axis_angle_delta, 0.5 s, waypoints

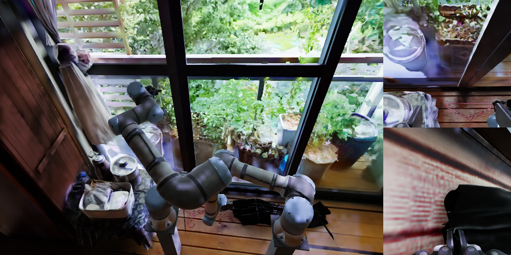R 354 -64 36, 23 -67 -70, 10 -70 71, 10. L 374 394 910, 46 -1 -89, 1 -100 2, 88. Camera -560 -2 1703, 73 16 -67, 15 -99 -7

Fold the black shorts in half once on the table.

right position: 0.3 -5.2 11.2; rotation: 1.00 0.03 0.00 6.7; gripper: 0.0
